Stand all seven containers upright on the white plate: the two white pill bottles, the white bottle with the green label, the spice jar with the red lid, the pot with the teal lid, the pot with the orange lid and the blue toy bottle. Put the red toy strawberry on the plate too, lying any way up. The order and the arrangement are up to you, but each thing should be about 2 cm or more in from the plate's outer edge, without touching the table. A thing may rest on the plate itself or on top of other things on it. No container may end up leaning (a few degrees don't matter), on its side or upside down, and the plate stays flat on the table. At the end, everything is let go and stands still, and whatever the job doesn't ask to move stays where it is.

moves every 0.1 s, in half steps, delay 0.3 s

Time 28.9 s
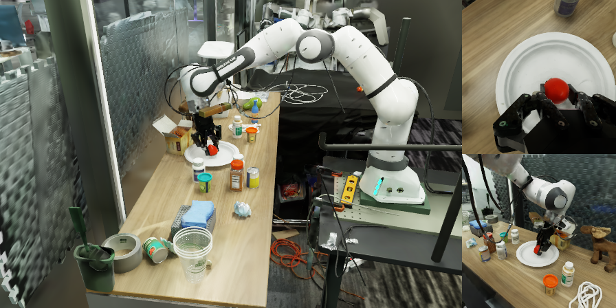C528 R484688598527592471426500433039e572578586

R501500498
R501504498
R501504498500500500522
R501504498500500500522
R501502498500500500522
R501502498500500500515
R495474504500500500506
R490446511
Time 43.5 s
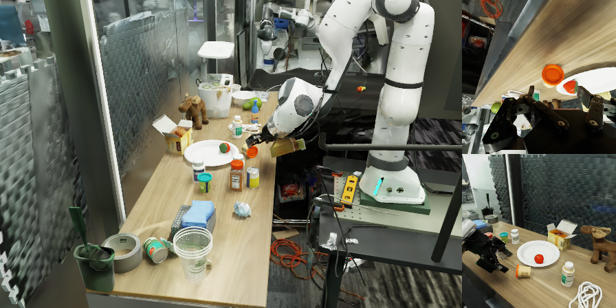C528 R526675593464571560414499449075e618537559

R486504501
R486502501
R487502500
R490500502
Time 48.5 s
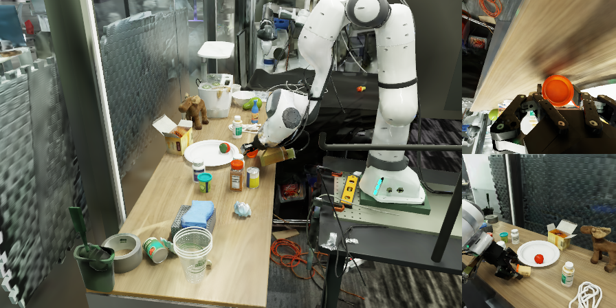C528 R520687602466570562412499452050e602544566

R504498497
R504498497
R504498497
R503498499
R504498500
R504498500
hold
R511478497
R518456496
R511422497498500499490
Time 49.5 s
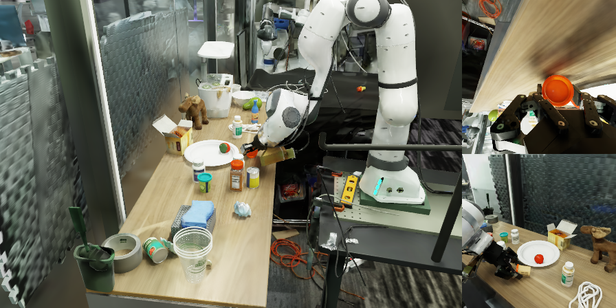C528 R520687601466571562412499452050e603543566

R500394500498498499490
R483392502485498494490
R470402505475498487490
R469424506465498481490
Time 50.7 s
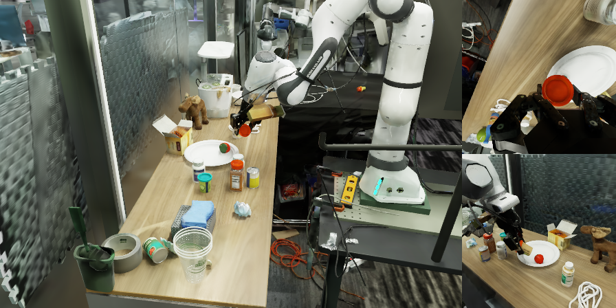C528 R512664598483596524412496453050e617538563

R456512488452496466490
R456514488450498467490
R454514489450498467490
R455516487448498466490
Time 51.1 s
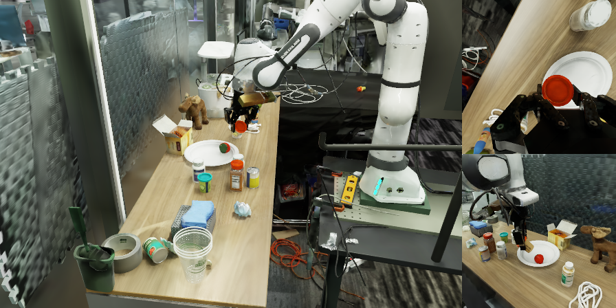C528 R509662597496600502412497453050e611540566

R455516487448498466490
R453518486448498466490
R453520486448498466490
R450532487448498466490
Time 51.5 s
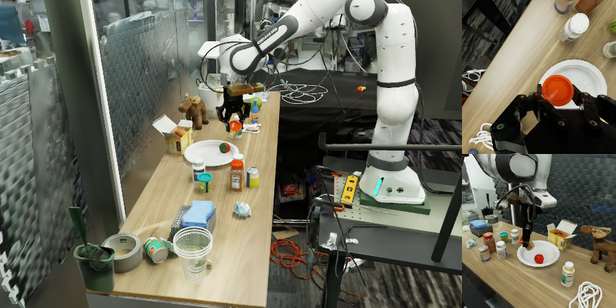C528 R504662596509597477412497453050e601546574

R447542488448498466490
R456560493462500473490
R468570497475500480490
R481568497485500485490
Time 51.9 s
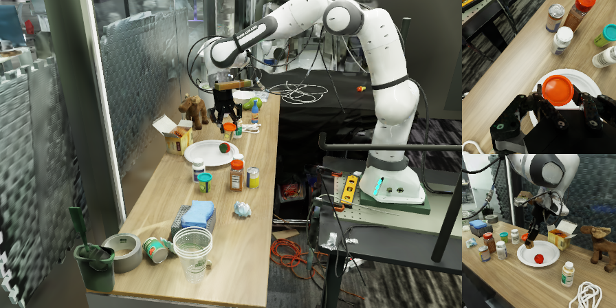C528 R499664594522587455412497452050e589558583

R492552494490500488490
R497528494492500489490
R503520495494500490490
R507518495496500491490
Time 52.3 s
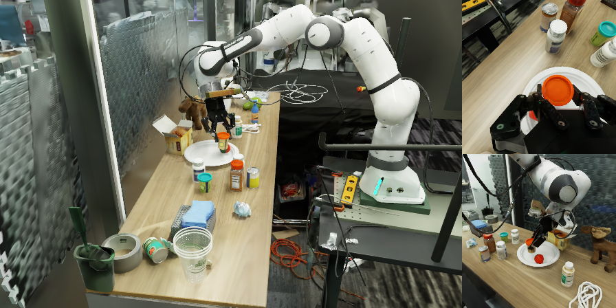C528 R495674594525581447412497452050e580569589

R510522494496500491490
R513524493496500491490
R513528493496500491490
R512530495497500492490
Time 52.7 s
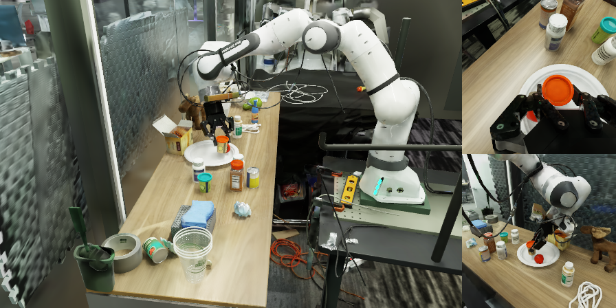C528 R494676594526581447412496452050e579572590

R510528494497502492490
R509522496497502492490
R509518496499502493490
R509514496499502493490
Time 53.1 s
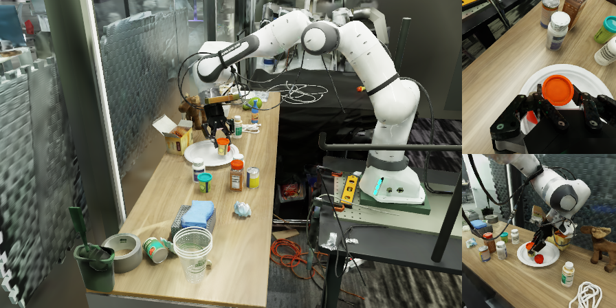C528 R495679594526580446413496452050e578573590

R509512496499502493490
R509512496499502493490
R509512496499502493490
R509510496499502493490
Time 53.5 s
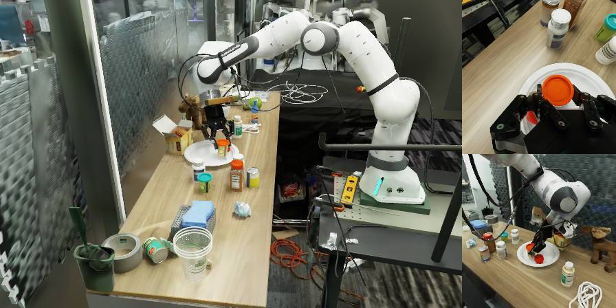C528 R495679594526580446412496452050e578573590

R506508497499502493490
R505502498499502493490
R504498500
R502494501
R500494504
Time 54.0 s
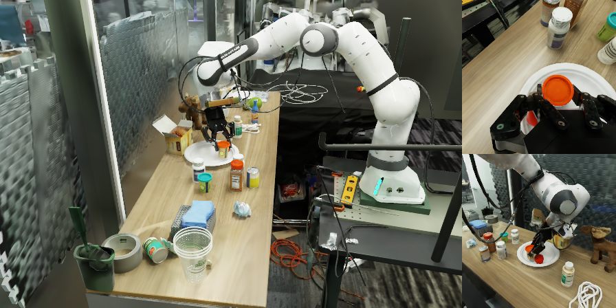C528 R496681593528579445412498453050e577574591

R500498504
R500500504
R501504503
R502504501
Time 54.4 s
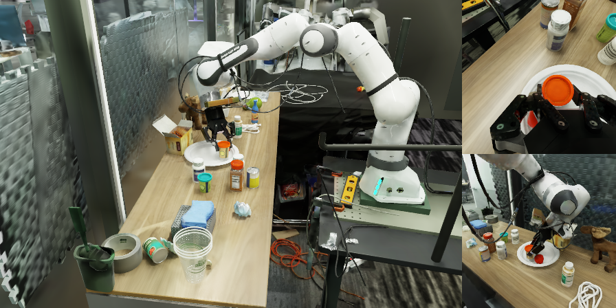C528 R496680593528578445412499453050e577575591

hold
hold
hold
hold
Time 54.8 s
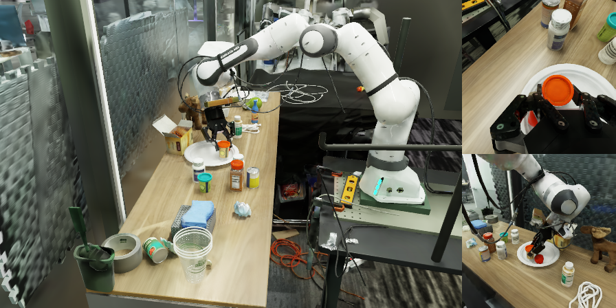C528 R496681593529578445412499453050e577575591

hold
R499506502
R497514501
R497516501
R497516501
R496512503502500501522
R495508502501500503522
R495504502501500503522
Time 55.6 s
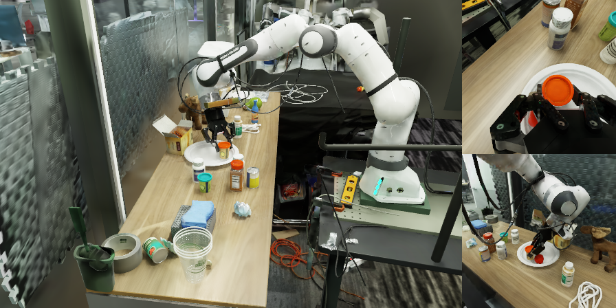C528 R496682593529578445412500453050e577576591

R495504502501500503515
R488480514501500503507
R484454526
R480432534
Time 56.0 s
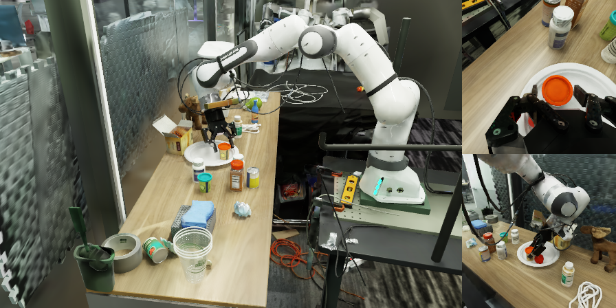C528 R496682593529578445412500453072e577576591

R480420542
R497422528
R511428508
R522442475510498503500
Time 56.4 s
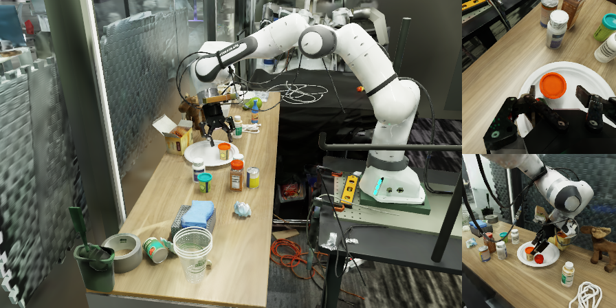C528 R493675597528579445412498452072e577576592

R530446448516494508500
R539458421530492516495
R549468406539490521495
R555480425535492516495
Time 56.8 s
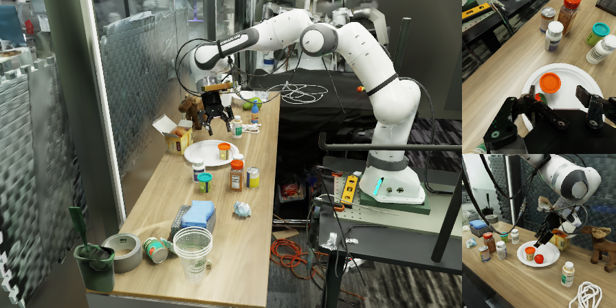C528 R492666597527580447412497452072e580571590

R568488427535492519500
R574494433538492522500
R579502428543492525500
R582502421545490526500
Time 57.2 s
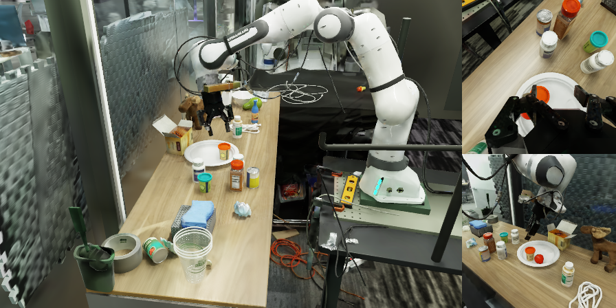C528 R493662585521590462415497447067e587558580

R573498439534494520500
R570500449531494519500
R563502463526496518500
R554506470523498517500
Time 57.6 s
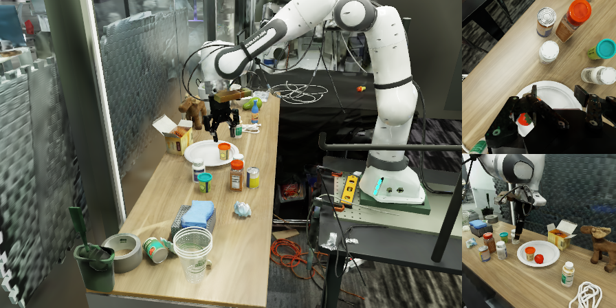C528 R498663573512597481419498442067e597547570

R550506470519498515500
R543502479515500510500
R537502486511500508500
R532502490510500507500
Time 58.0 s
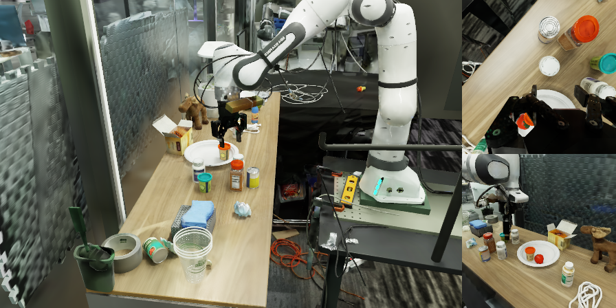C528 R503664567505600492421499439067e604542564

R529504493508500506500
R528506490508500506500
R528506490508500506500
R526506489508500506500
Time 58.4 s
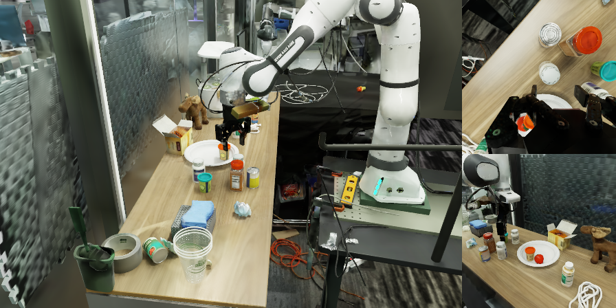C528 R505665564503600496421499438067e607541562

R526504493506502506500
R524500497504502505500
R521496502
R520494504
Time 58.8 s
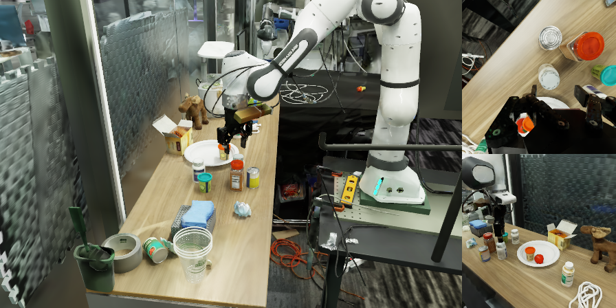C528 R506667562501600498422500438067e608541561

R520494506
R520496506
R518496505
R513496505
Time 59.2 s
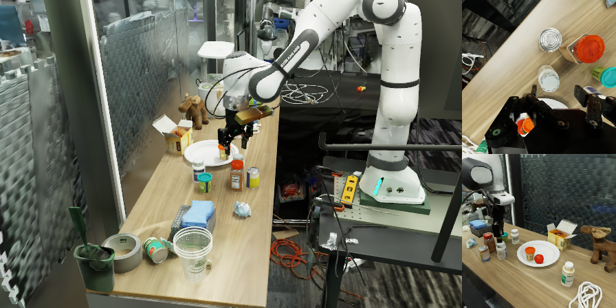C528 R506667562501600499421500438067e609540560

R507498504
hold
hold
R496502500
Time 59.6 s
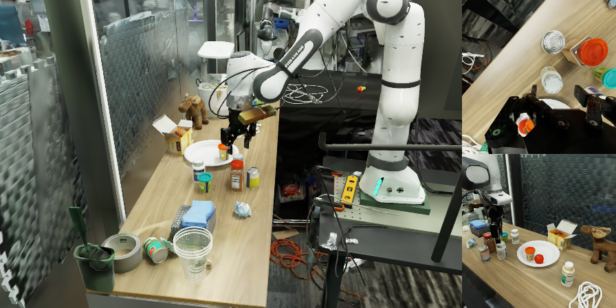C528 R509667562499600500421499438067e611539560

R496502500
R496502500
R496502500
R496502500
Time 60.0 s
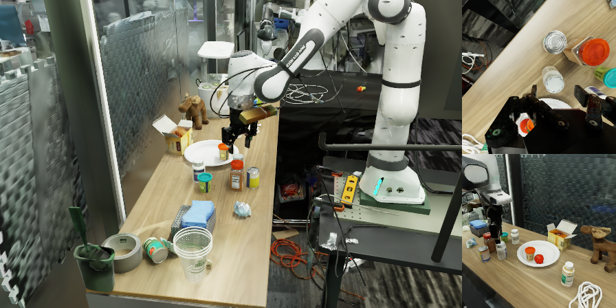C528 R509666562499600500421499439067e611539560

R496502500
R496502500
R496502500
R496502500
R496502500
R496502500
R496502500
R496502498
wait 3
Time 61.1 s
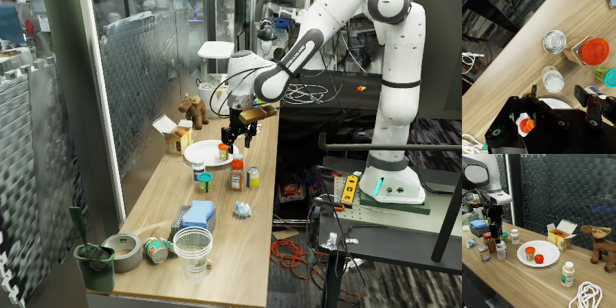C528 R509667562499600500421499439067e611539560

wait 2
R497512501
R496522500
R491528500
R491524500
R494522499
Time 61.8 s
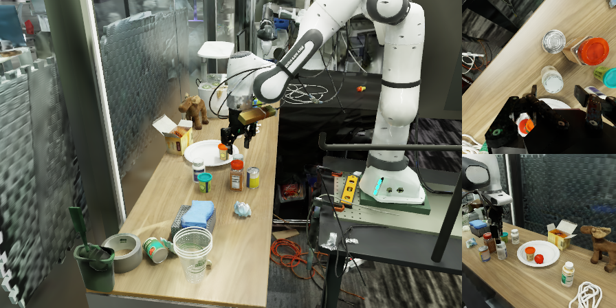C528 R508668562500600500421500438067e610540560

R496518500
R500518500
R502518501
R503520499
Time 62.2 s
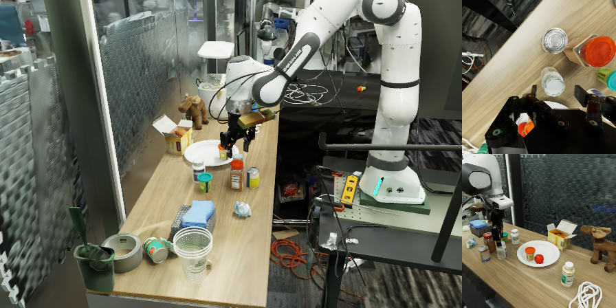C528 R508671562500600500422500438067e607541561

R504518500
R504512500
R504506500
R504502500
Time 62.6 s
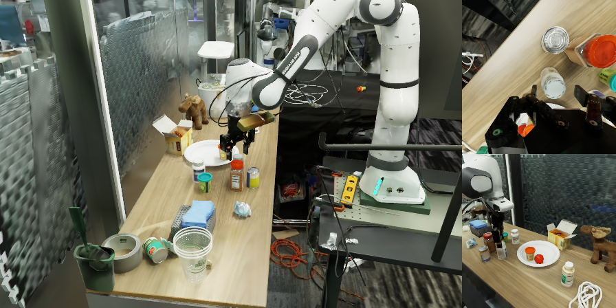C528 R508674562500600500422500438067e606541561

R504502500
R504502500502502501460
R506502501502502501460
R506502501500502500460
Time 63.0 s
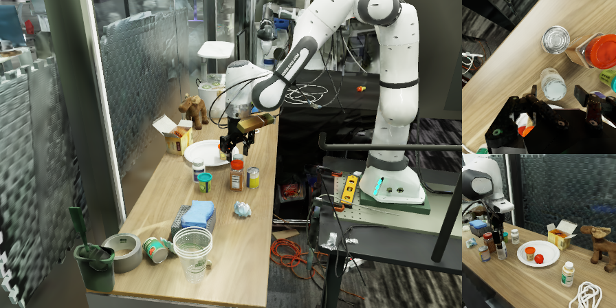C528 R507674562500600499422500438067e605542561

R506500501500500500460
R504498500500500500460
R503498499500500500461
R503498499500500500461
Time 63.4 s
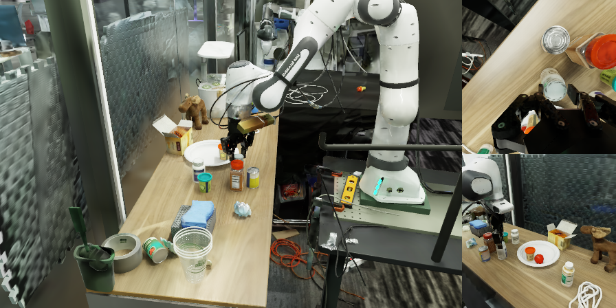C528 R508675562500600500421500439039e605542561

R503498499500500500461
hold
hold
hold
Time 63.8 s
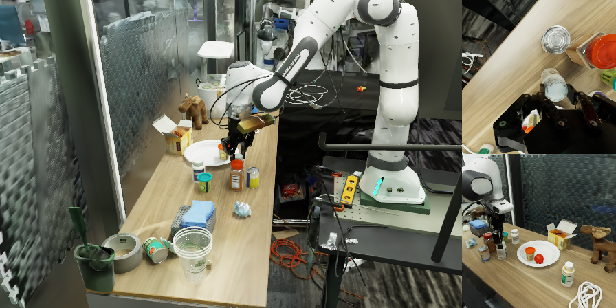C528 R508675562500600500421500439039e606541561

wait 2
R509478500
R514458503
R491434518500496500490
R467418532498492499490
R446418546496486498490
R431428554496482498490
R424440555495480497490
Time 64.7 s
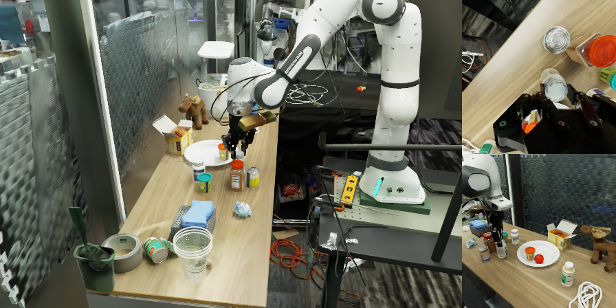C528 R508669564498600502422500438039e608540561

R439464538494484494490
R433478537492482494490
R424486541492478494490
R414484552494476494490
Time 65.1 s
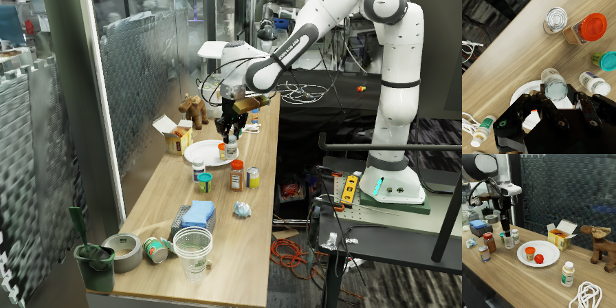C528 R500658572497600503426500433039e609540562

R427490543494482494490
R425500548494482494490
R422508554494480494490
R434510544496482495490
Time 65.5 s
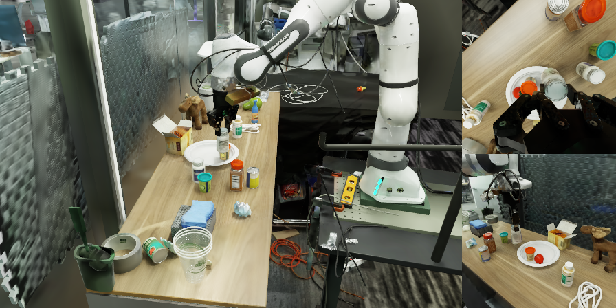C528 R492654578497600502432500427039e604543564

R444530538497486494490
R454550532498488495490
R469564524498490495490
R479568518497492496490
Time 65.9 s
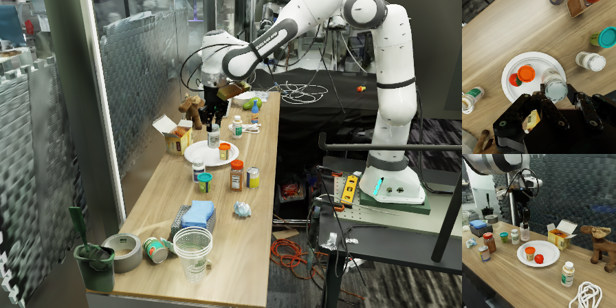C528 R484655583497600501436499423039e598546568

R484564517496494498490
R487554516498494499490
R488538514
R490532511
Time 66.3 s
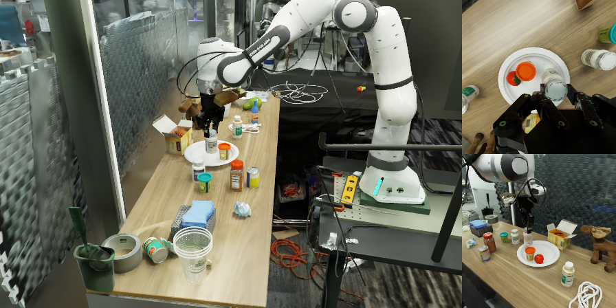C528 R483663585500600500438500422039e593550570

R493528510
R494528508
R495530509
R495530509
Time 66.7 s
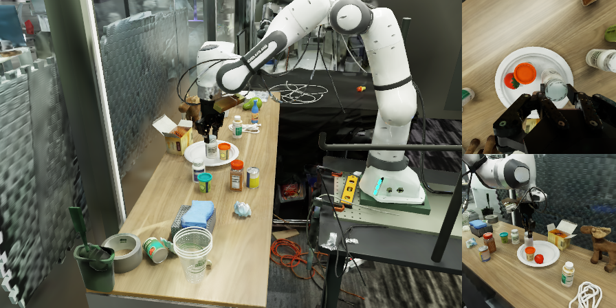C528 R483668585500600500438500422039e591551571

R495530509
R495526509
R493520510
R493516510
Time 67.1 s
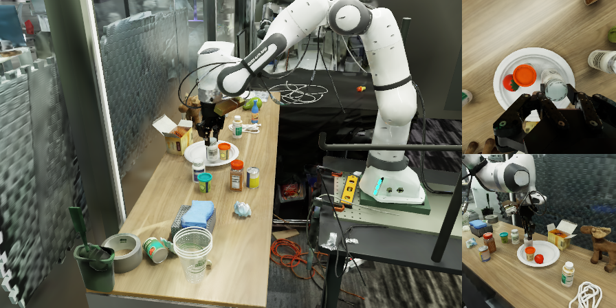C528 R484670585500600500438500421039e590552571

R491512509
R491512509
R491512509
R491510509
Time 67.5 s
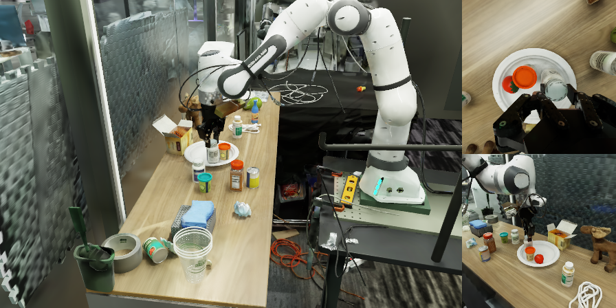C528 R484672585500600500438500421039e590552571

R492508507
R493502505
R493498501
R494496499
R495496497
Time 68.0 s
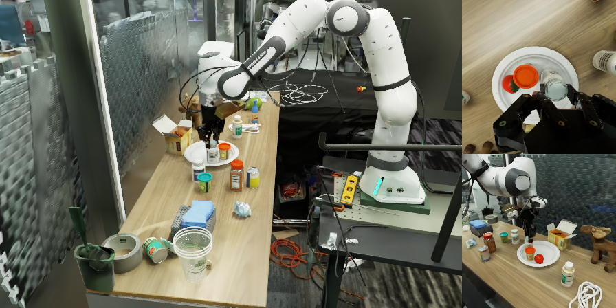C528 R484673586500600500440500420039e589553572

R499498497
R502500496
R503500495
R504500497
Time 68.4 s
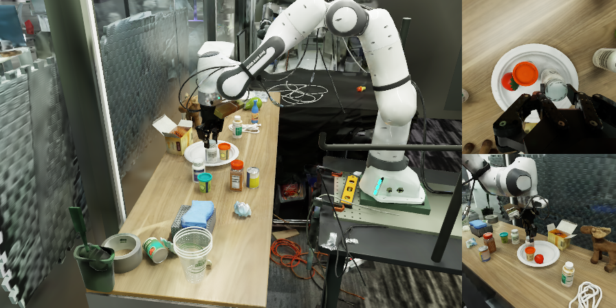C528 R482673587499600500440500420039e589553572

hold
hold
hold
hold
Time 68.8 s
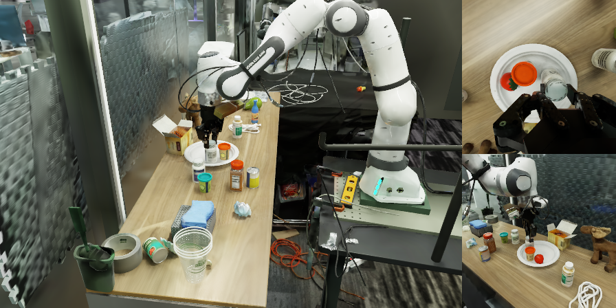C528 R482673586499600500440500420039e589553572

hold
hold
hold
hold
R503502499
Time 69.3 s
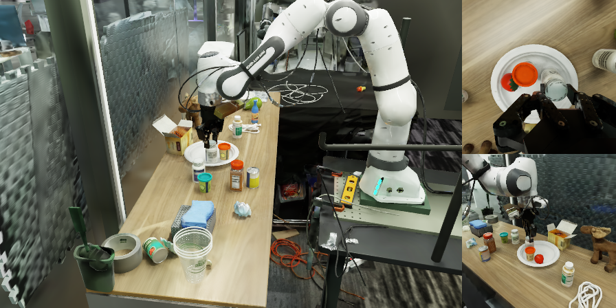C528 R483673586500600500440500420039e589553572

R505508498
R505508498500500500522
R505508498500500500522
R505506498500500500522
R504504500500500500515
R513484498500500500507
R521466495
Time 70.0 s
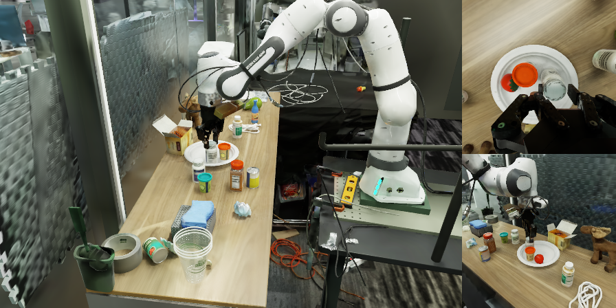C528 R483673586500600500440500420054e589553572

R514444482
R508424472
R493430449499502502506
R479442428499502502506
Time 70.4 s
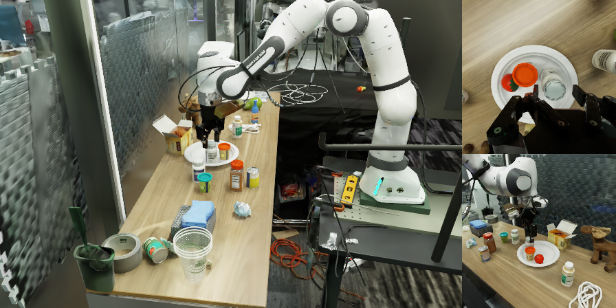C528 R483671586500600500440500420061e589553572

R477464432
R475486423
R475500419
R473506418
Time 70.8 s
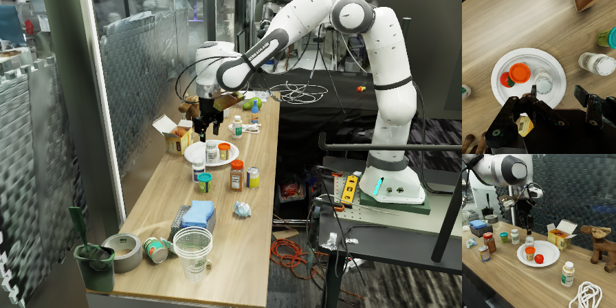C528 R481663578499600500441500419067e591550569

R471514422
R472516433
R475516448
R478514461
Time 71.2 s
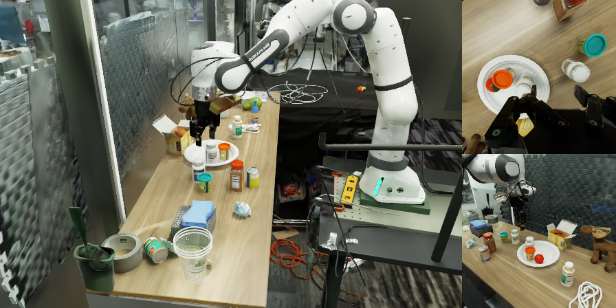C528 R478663566499600500441499419067e590551566

R481510472
R483510477
R483508480
R486510479
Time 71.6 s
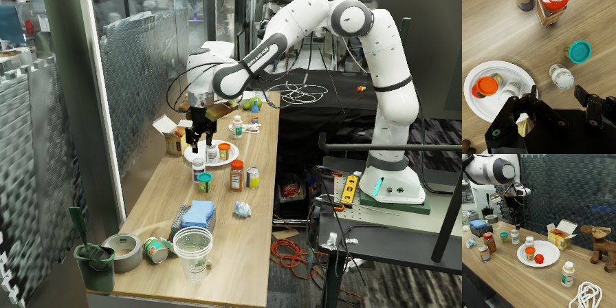C528 R476665559499600499441499419067e587553564

R486510479
R486510479
R486510479
R488508485
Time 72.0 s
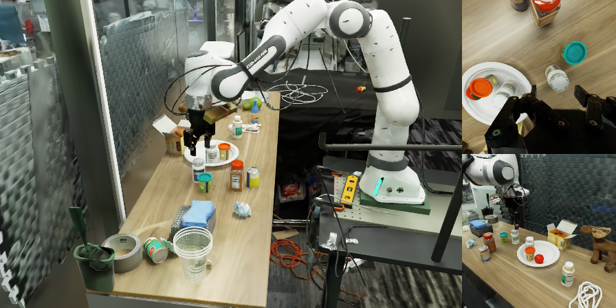C528 R475666557499600499441499419067e586554564

R489506490
R492502494
R491502495
R493502496
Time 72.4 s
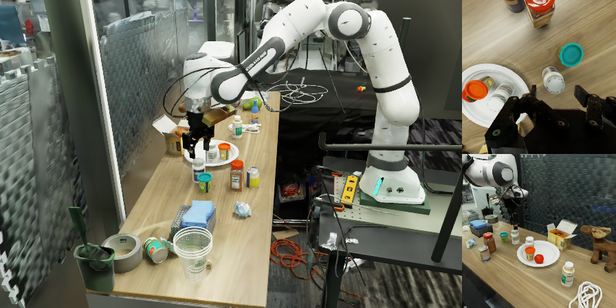C528 R474667555500600499441499419067e585555563

R496502498
hold
hold
R500500504
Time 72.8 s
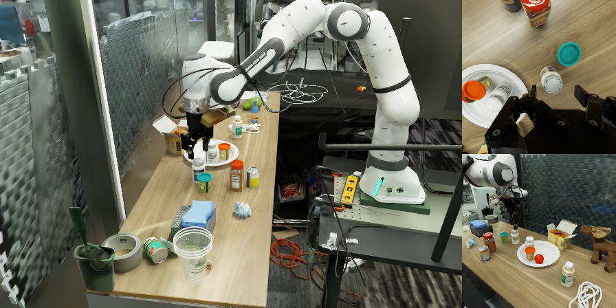C528 R473667554499600499440499420067e584555563

hold
hold
hold
hold
